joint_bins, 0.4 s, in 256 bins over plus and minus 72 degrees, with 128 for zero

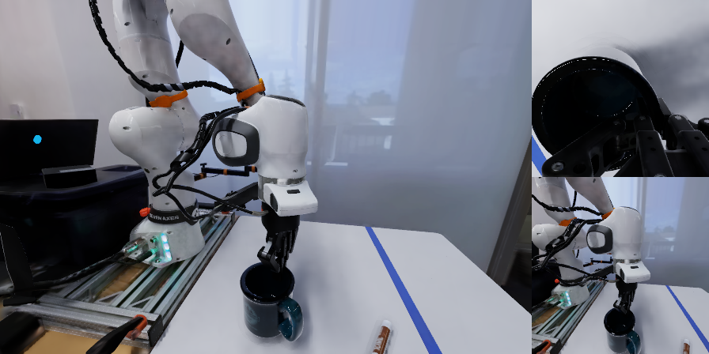R joints -13 -10 -10 -170 -5 159 3, 302 -119 96, 0 0 -100, 36 93 0, 13. Camera 339 -498 414, -17 95 -28, 98 17 0

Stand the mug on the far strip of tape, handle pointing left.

128 128 128 128 128 128 128 0
